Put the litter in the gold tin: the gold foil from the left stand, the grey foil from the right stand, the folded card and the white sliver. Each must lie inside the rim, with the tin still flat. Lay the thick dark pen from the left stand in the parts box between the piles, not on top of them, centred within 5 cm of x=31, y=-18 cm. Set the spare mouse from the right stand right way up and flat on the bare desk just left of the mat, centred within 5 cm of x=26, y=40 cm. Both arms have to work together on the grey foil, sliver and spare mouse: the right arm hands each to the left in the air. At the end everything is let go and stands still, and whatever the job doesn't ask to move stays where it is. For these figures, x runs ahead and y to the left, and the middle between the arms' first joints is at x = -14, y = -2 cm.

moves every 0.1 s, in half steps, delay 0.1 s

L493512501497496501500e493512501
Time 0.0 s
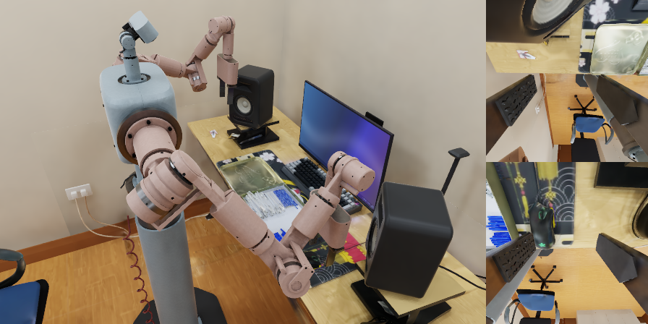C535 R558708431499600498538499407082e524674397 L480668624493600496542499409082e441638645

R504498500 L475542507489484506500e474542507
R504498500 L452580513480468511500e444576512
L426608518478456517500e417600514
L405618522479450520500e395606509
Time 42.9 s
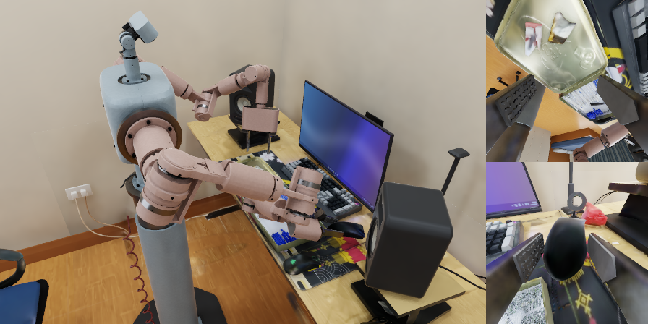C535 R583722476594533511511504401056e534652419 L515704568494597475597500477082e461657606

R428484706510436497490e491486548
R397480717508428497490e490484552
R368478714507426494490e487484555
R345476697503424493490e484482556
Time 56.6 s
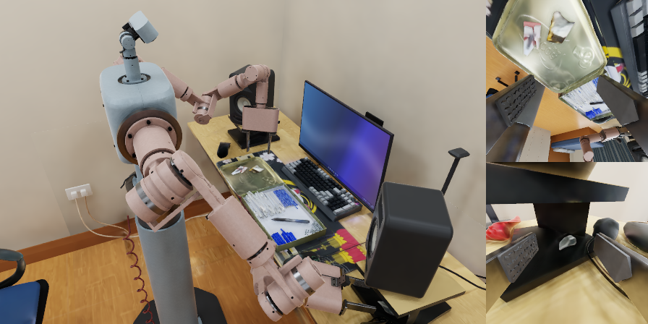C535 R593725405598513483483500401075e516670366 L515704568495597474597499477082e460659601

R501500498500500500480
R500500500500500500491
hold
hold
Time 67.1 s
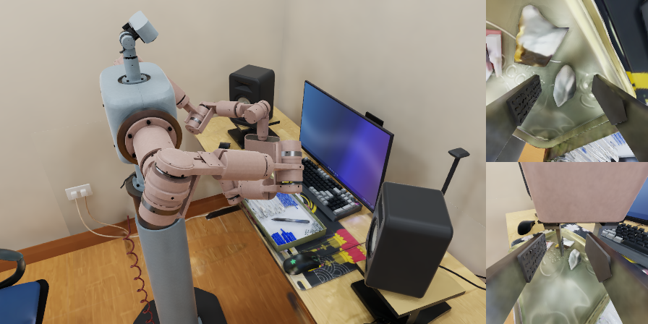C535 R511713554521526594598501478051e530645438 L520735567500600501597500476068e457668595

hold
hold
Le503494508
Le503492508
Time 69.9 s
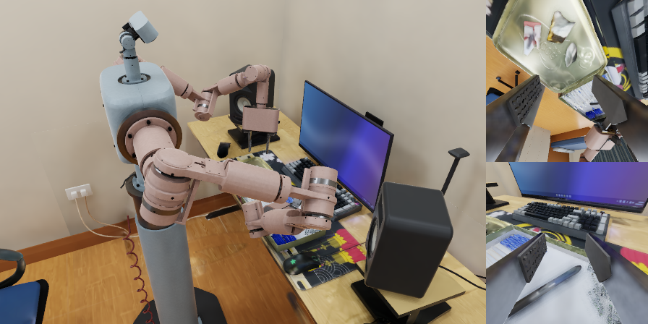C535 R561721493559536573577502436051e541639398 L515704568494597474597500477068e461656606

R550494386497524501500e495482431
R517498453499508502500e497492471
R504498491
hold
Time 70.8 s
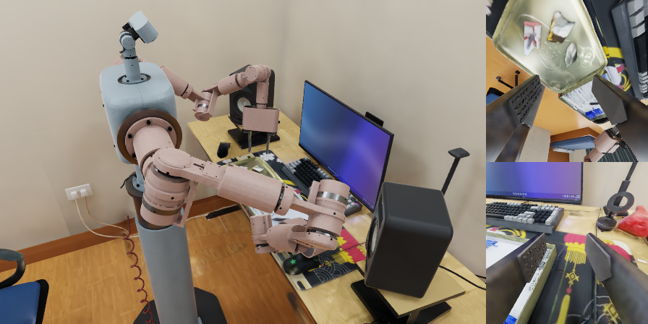C535 R577723463574538556560503420051e540636381 L515704568494597474597500477068e461656606

R563536344493534501500e479502444
R534518417497518501500e489502470
R515508458498508499500
hold
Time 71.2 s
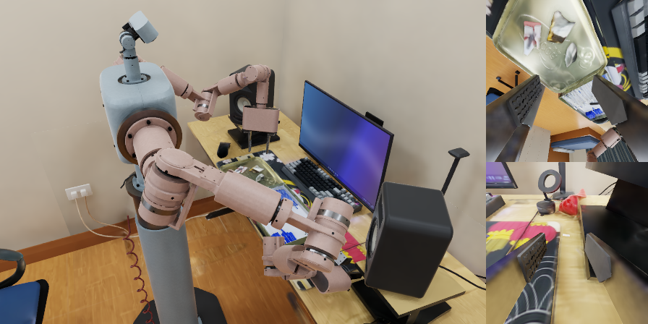C535 R589730435583541537541500409051e536637370 L515704568494597474597500477068e461656606

hold
hold
hold
R500500500500500500460
R500500500500500500460
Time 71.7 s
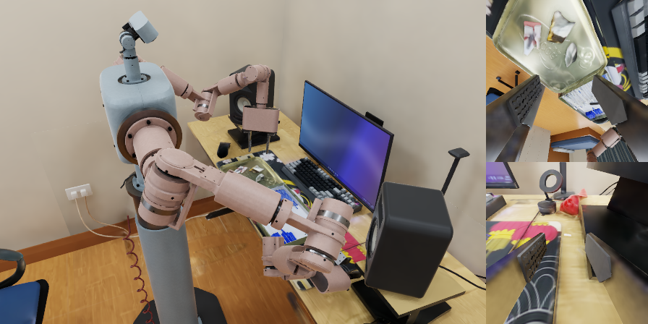C535 R589730435583541538541500409028e536637369 L515704568494597474597500477068e461656606

R500500500500500500472
R500500500500500500484
hold
hold
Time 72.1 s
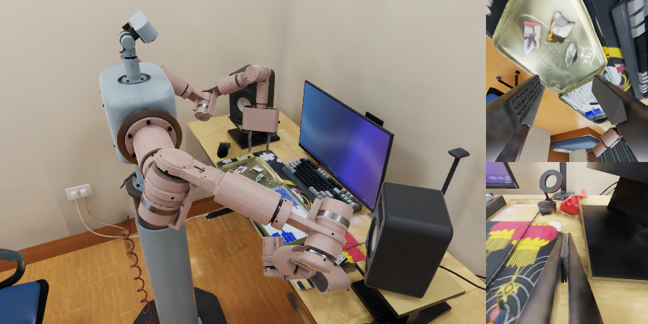C535 R589730435583541538541500409000e536637370 L515704568494597474597500477068e461656606

hold
R520508508e504502510
R566526529e509510532
R598532546e512516550
R581522539e511512543
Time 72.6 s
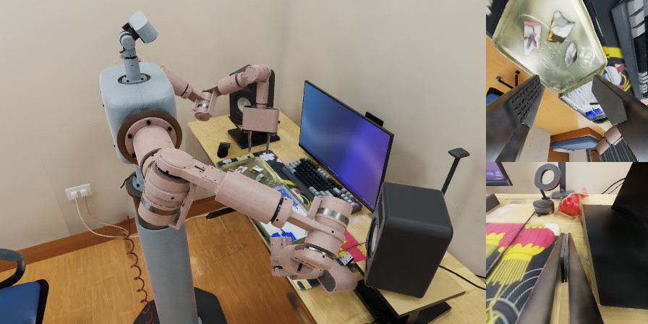C535 R598733438583541538541500409000e537638373 L515704568494597474597500477068e461656606

R536508519e504504521
R506502507
hold
hold
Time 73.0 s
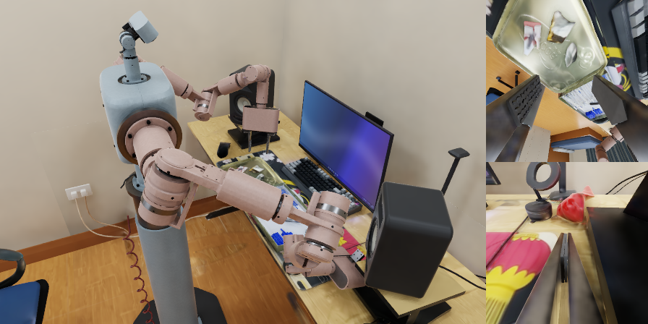C535 R605735442583540538541500409000e538640378 L515704568494597474597500477068e461656606

hold
hold
R500502500e500500500
R500506500e499504502
R500506500e499504502
R500504500e499502502
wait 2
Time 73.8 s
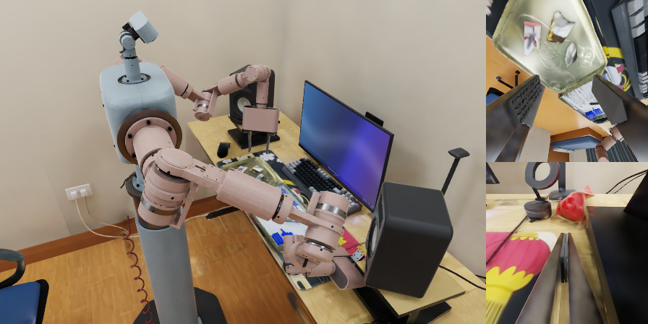C535 R606736442583540537541500409000e538640378 L515704568494597474597500477068e461656606

hold
hold
Re500500500
R500502500e499500502
R500504500e499502502
Re500500500
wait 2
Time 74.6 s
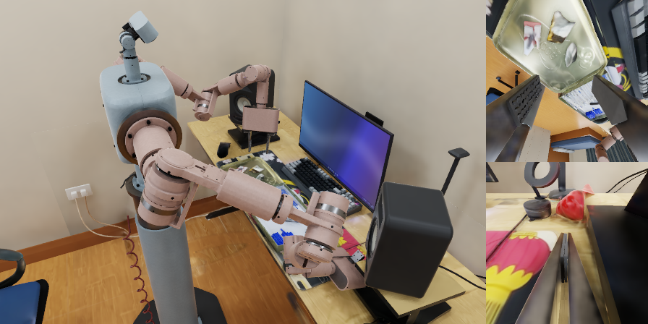C535 R606736442583540537541500409000e538640378 L515704568494597474597500477068e461656606

hold
hold
Re500500500
R500502500e500500500
Re500500500
Re500500500
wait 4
R483502489498500506500e501488492
R442502468493500517500e501464470
R405502453488500523500e498448456
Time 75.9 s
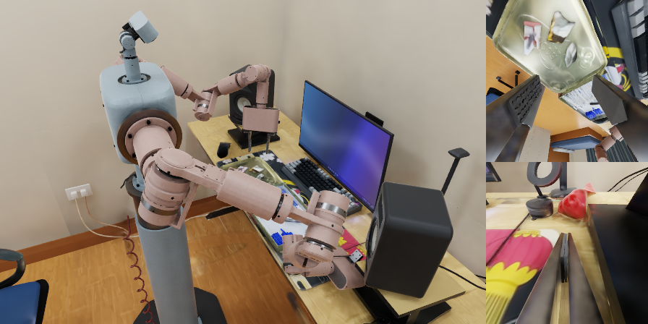C535 R602736442582543538541501409000e538639378 L515704568494597474597500477068e461656606

R419496455491500518500e498458462
R462496476496502509500e497480480
R492500493
hold
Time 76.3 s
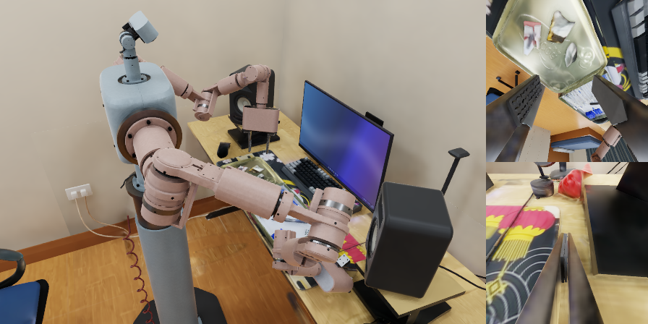C535 R590736435577554535541500409000e538632372 L515704568494597474597500477068e461656606

hold
hold
R490488498e499492491
R470464494e497478481
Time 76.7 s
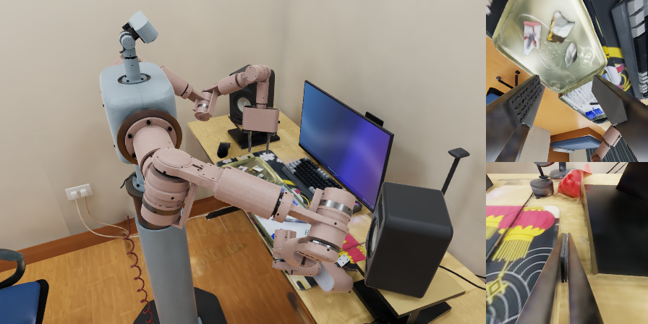C535 R589736435577554535541500409000e538631371 L515704568494597474597500477068e461656606

R467456491e497472480
R485474494e498484488
R499492497
hold
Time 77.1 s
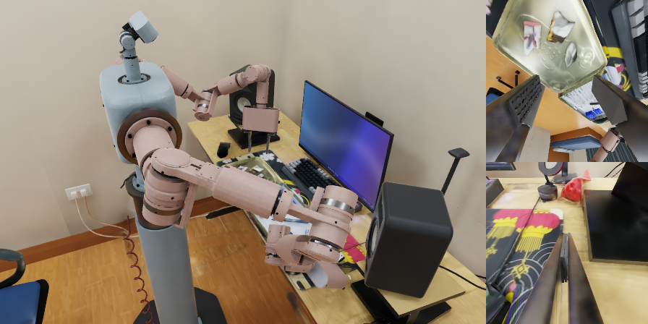C535 R584731434576554535541501409000e538628368 L515704568494597474597500477068e461656606

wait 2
R501500498501500498522
R500500500500500500522
R500500500500500500510
hold
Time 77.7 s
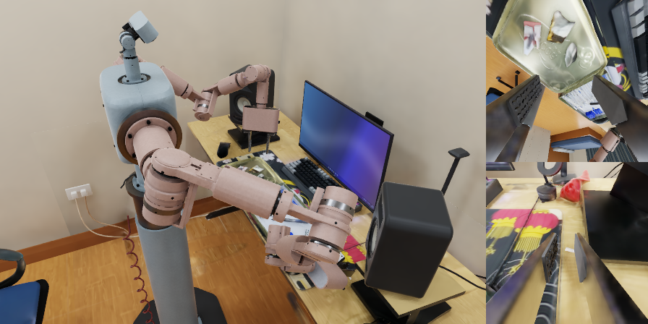C535 R584731433577554534541500409021e537628368 L515704568494597474597500477068e461656606

hold
hold
hold
R508496507503504499500e502506505
R526486521507514494500e506522524
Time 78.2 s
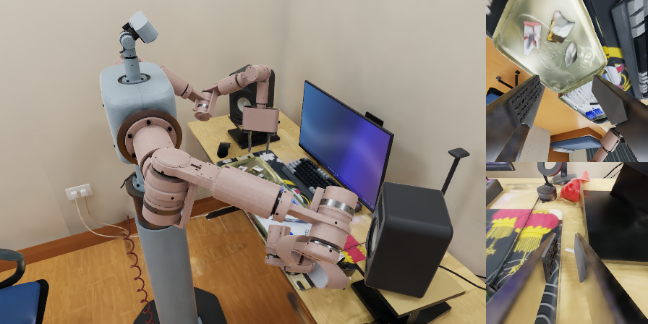C535 R585730434577554534540500408021e538630370 L515704568494597474597500477068e461656606

R543476537512528487500e507546548
R543476543514542486500e507568569
R524486538515552491500e501580582
R496500526513558499500e493584588
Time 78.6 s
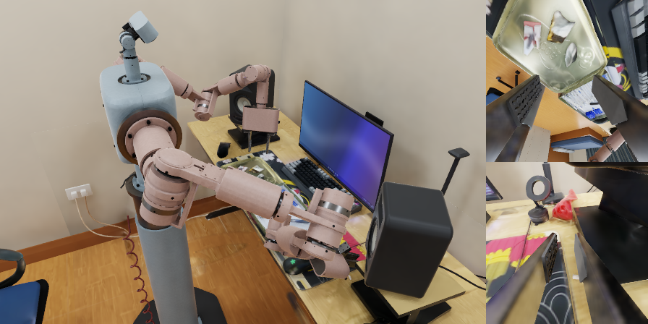C535 R593725439588544518517505402021e538639379 L515704568494597474597500477068e461656606

R465516512510558508500e483582586
R443526503507552514500e478572575
R436528498505542515500e478556560
R453522498502526512500e484536539
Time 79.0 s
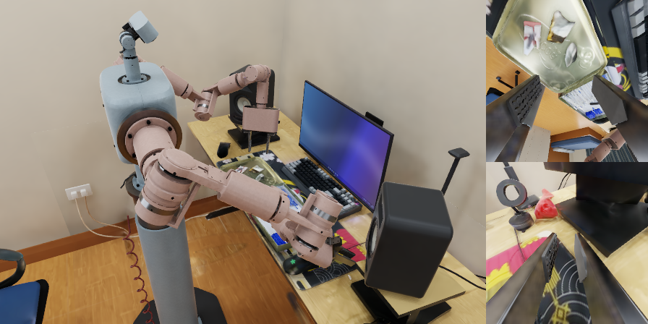C535 R587728440586548485477511403021e536653394 L515704568494597474597500477068e461656606

R478510502500510504500e493516517
R495502502
hold
hold
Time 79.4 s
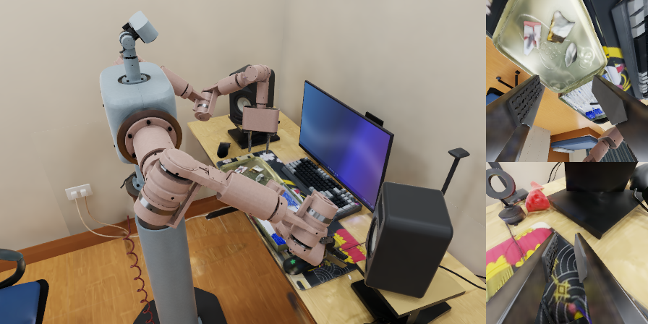C535 R582730441583551479470510405021e534657399 L515704568494597474597500477068e461656606

hold
R506498500e501500503
R523490507501508496500e499500513
R543478511505518493500e499502530
R556470516509526493500e497502544
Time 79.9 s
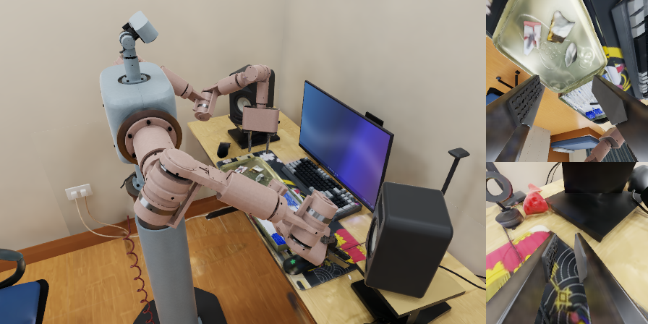C535 R585729441583550475465511407021e534658401 L515704568494597474597500477068e461656606

R563466515509534493500e495502554
R559466509510540497500e493500566
R546474503512544503500e491498570
R530484495512546507500e490494574
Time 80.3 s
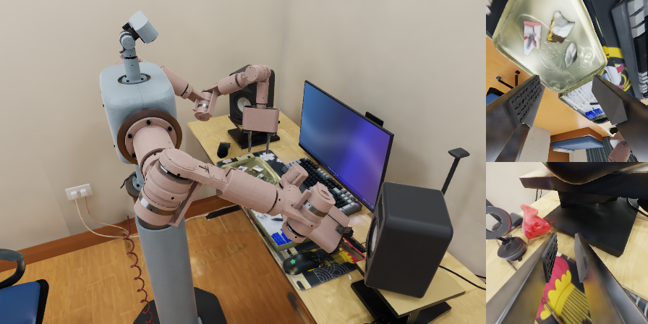C535 R598723442576550458443518420021e532658412 L515704568494597474597500477068e461656606

R507500492511546511500e487492575
R485512490510544517500e485490576
R462524493510540523500e483488569
R446532495507538525500e483486564
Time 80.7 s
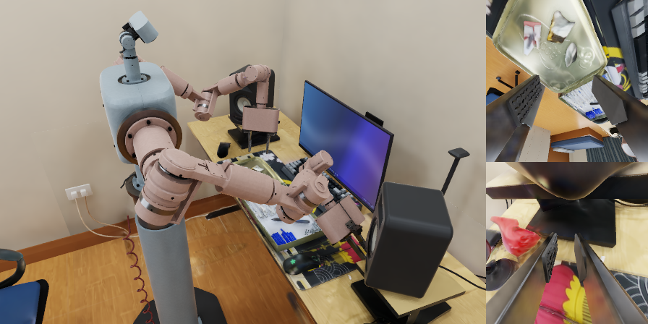C535 R598723440553560440419516444021e530656426 L515704568494597474597500477068e461656606

R437534501507532526500e482486560
R438530505506524524500e486488546
R448524505503516519500e490490530
R465514505502508512500e495494517
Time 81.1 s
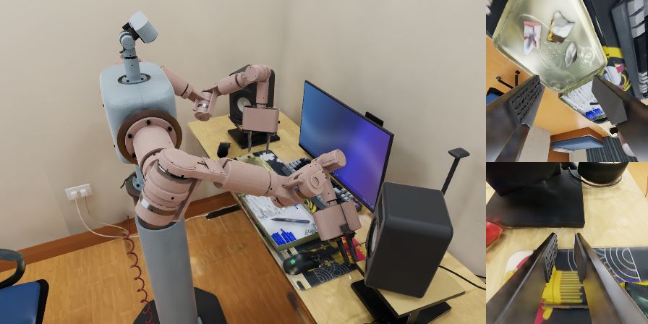C535 R586729439528569434407503463021e527654437 L515704568494597474597500477068e461656606

R486506503e498498506
hold
hold
hold
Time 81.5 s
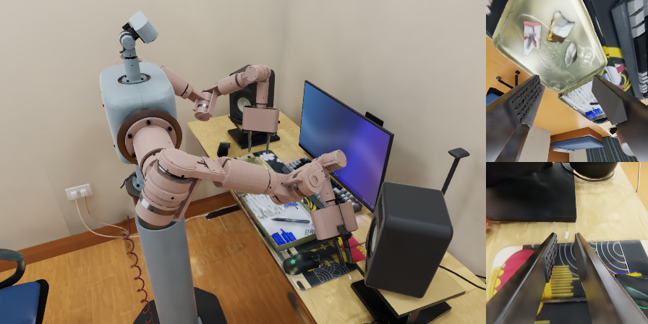C535 R583730440525570434406500465021e526653438 L515704568494597474597500477068e461656606

hold
R506512485e502506490
R513538456e506520470
R514544450e506524464
R506526468e502514479
R501506492
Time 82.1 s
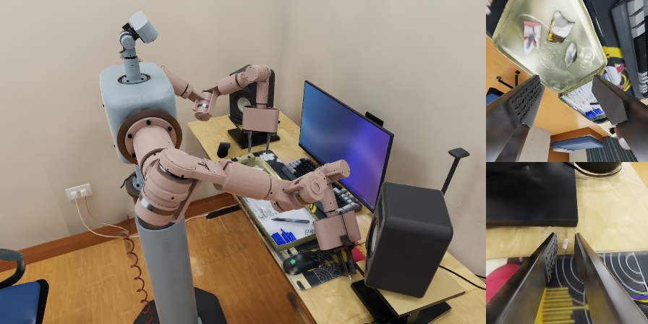C535 R585736433524571433406500465021e527656434 L515704568494597474597500477068e461656606

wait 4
R501500498e500500500
R501502496e501500498
R501504496e500500500
Re500500500
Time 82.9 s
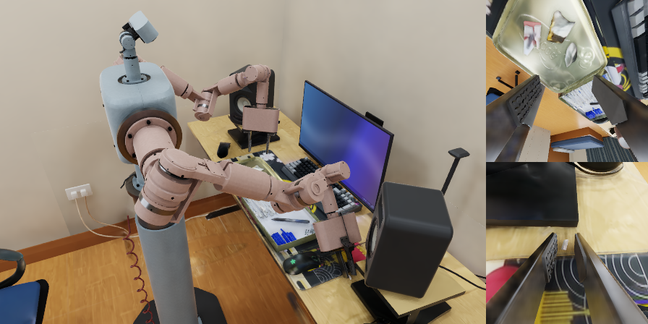C535 R585737433525571434406500465021e527656434 L515704568494597474597500477068e461656606

hold
hold
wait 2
R500500500500500500485
R500500500500500500485
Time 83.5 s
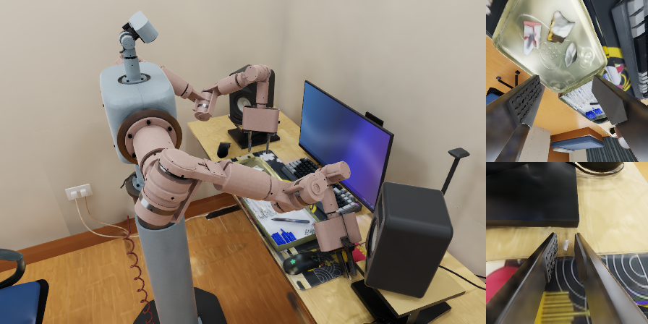C535 R586737433525571434406500465016e527656434 L515704568494597474597500477068e461656606

hold
hold
hold
hold
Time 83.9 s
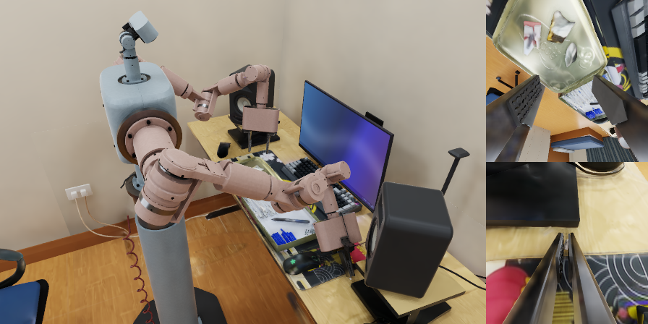C535 R586737433525571434406500465005e527656434 L515704568494597474597500477068e461656606

R500498500500500500512
R500494500500500500512
R501496498
hold
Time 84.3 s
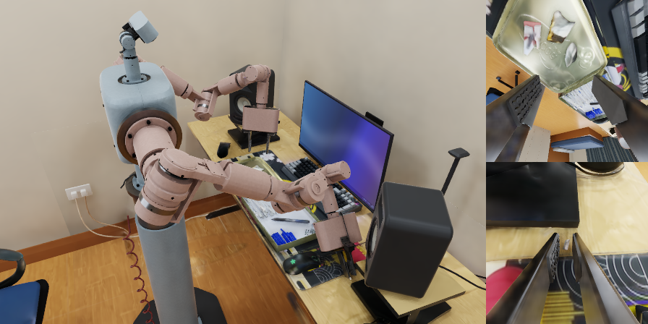C535 R586736433525571434406500465016e527656433 L515704568494597474597500477068e461656606

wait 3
Re500500500
R502500494e501500496
R502500494e502500494
R501500496e501500496
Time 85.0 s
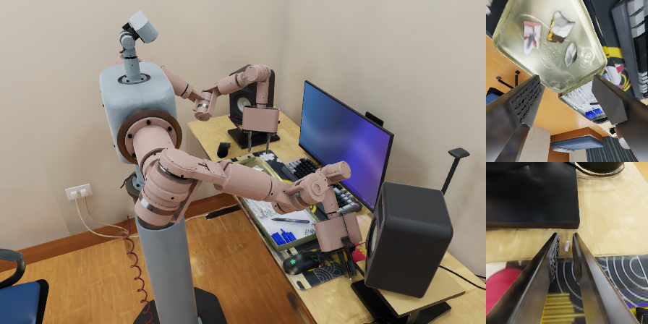C535 R586736432525571434406500465016e527656433 L515704568494597474597500477068e461656606

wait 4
Re500500500
R500502500e499500502
R500504500e499500502
Re500500500
hold
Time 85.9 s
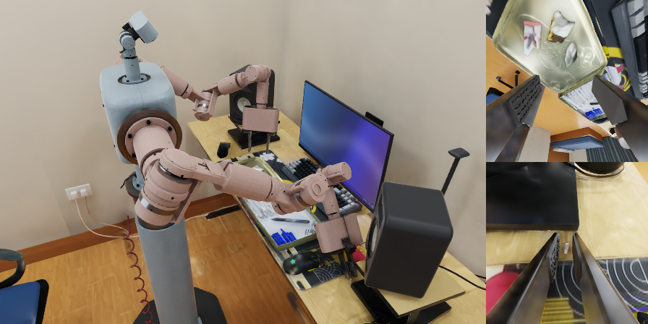C535 R586737431525571434406500465016e528656432 L515704568494597474597500477068e461656606

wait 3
Re500500500
R500502500e499500502
R500504500e499500502
Re499500502
hold
hold
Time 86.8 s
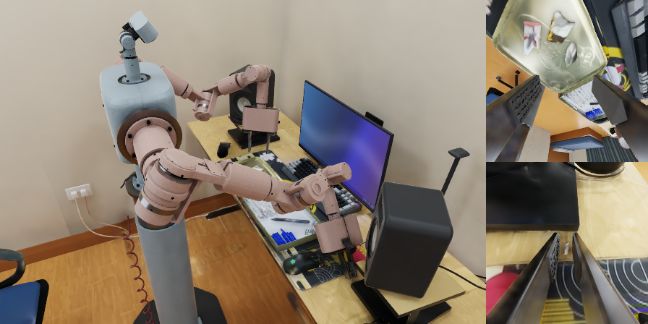C535 R586737431525570433406500465016e527656433 L515704568494597474597500477068e461656606

hold
hold
Re500500500
R499500502e499500502
R499500504e499500502
Re499500502
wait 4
Re499500502
R499500504e499498504
R499500504e498498506
Re499498504
hold
hold
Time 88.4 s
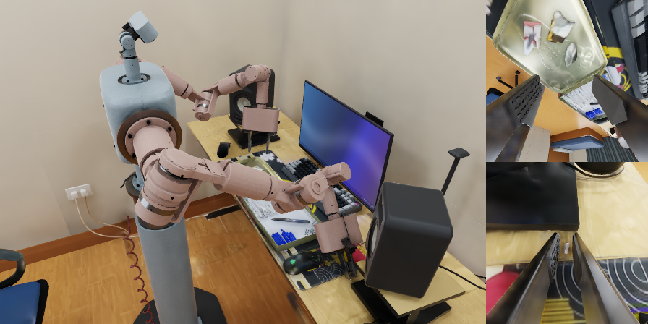C535 R586737431525570433406500465016e527656433 L515704568494597474597500477068e461656606

hold
hold
R499500502500500500491
R499500502500500500491
hold
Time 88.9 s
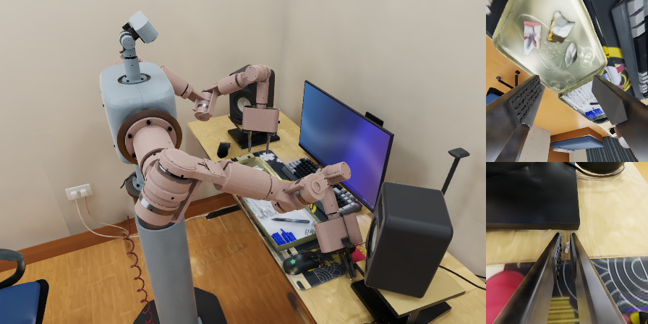C535 R586737432525570433406500465008e527656433 L515704568494597474597500477068e461656606

hold
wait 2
R500488500
R500476500
R502470501
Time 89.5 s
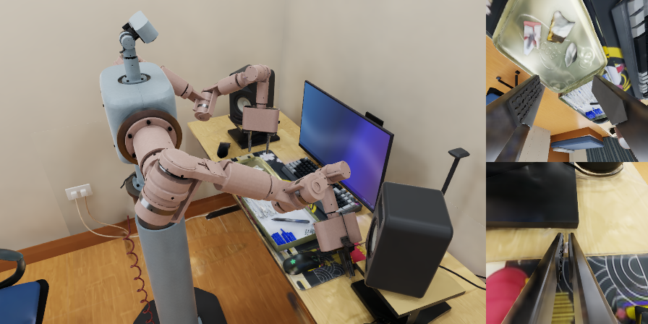C535 R585736433525571434406500465005e528656433 L515704568494597474597500477068e461656606

R501470496
R503478499
R503490499
hold
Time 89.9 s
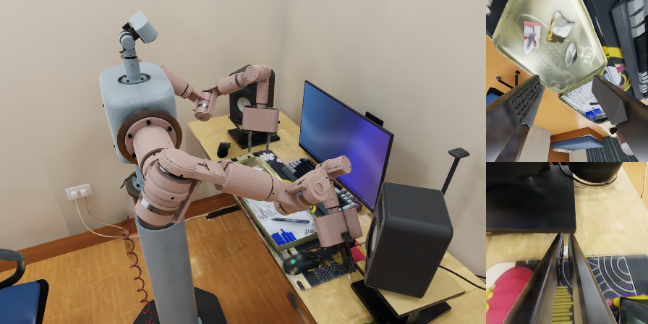C535 R585731433525571434406500465005e529655431 L515704568494597474597500477068e461656606

hold
hold
R500500500500500500512
R500500500500500500512
R500500500500500500505
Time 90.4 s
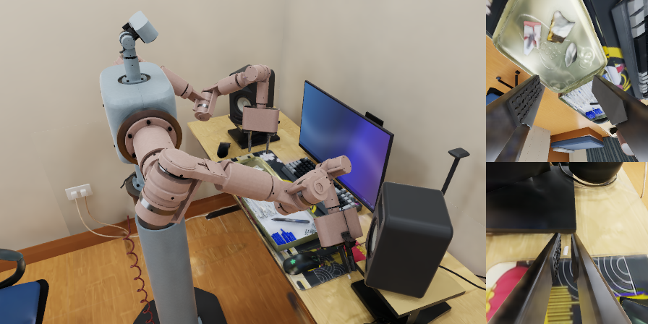C535 R585731433525571434406500465014e529655431 L515704568494597474597500477068e461656606

hold
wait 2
R502504501e498498506
R504512501498502499500e494496521
R503520503497504497500e486492540
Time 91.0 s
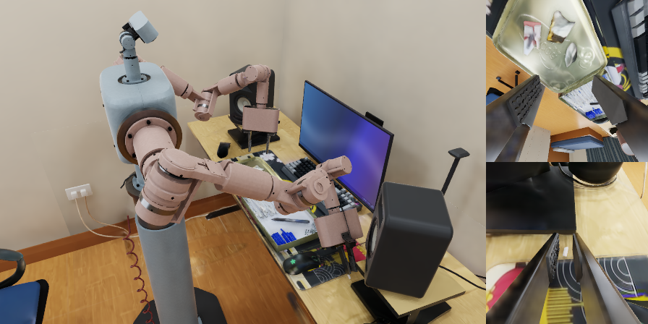C535 R586732432524570433406500466017e529655432 L515704568494597474597500477068e461656606

R500524506494502498500e481490548
R497522503e481490546
R492516503498500499500e488492530
R497506501e491498518
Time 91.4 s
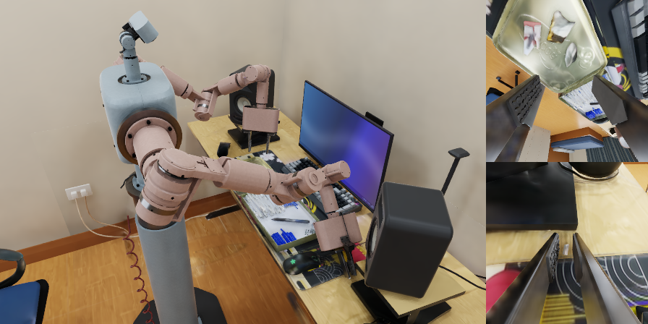C535 R586736432524568431406500467017e526653439 L515704568494597474597500477068e461656606

Re493500512
Re494502510
Re494502509
Re494502510
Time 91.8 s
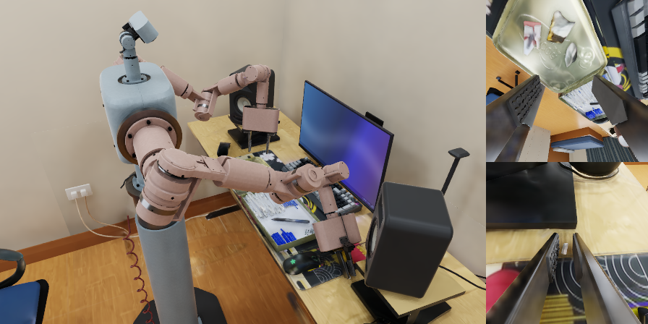C535 R585737432524568431406500467017e526652440 L515704568494597474597500477068e461656606

R501500503e495490517
R500500504e491486527
R500500506e490490524
Re491498518
Re492502514
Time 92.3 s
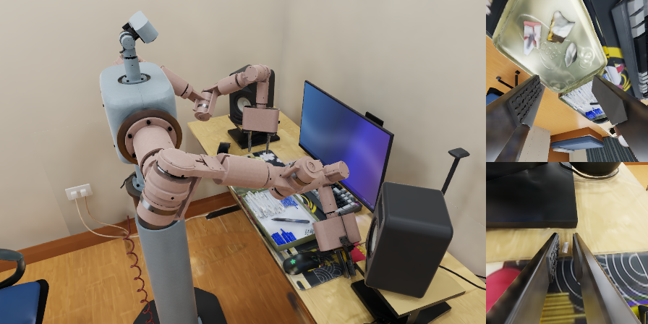C535 R585737433525567430406500467017e526650442 L515704568494597474597500477068e461656606

Re493504512
Re494504510
Re494504510
R503502499e492488520
R502504501e490488524
R504498501e491496516
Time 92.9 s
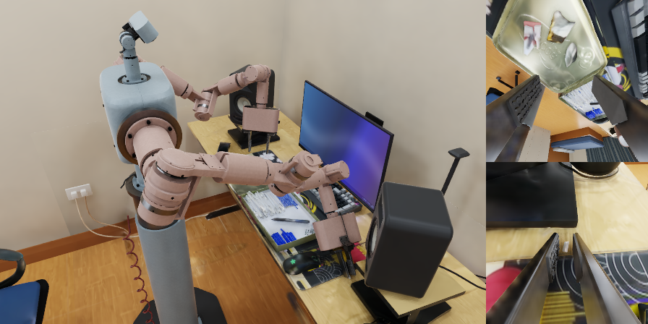C535 R586737433524568431406500467017e525648443 L515704568494597474597500477068e461656606

Re494504509
Re495504507
Re495506507
Re493506506
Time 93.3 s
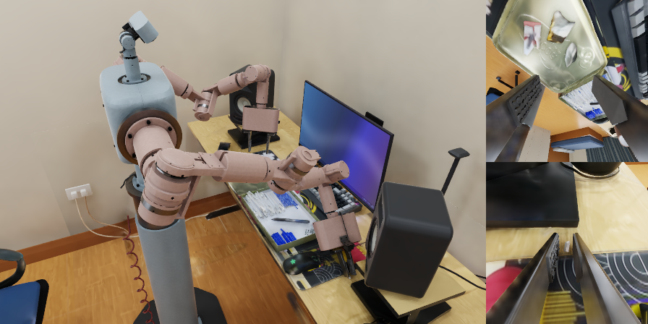C535 R586737433525568431406500467017e525647445 L515704568494597474597500477068e461656606

Re495506507
R500500500500500500490e490492520
R500500500500500500490e491492518
R502496501
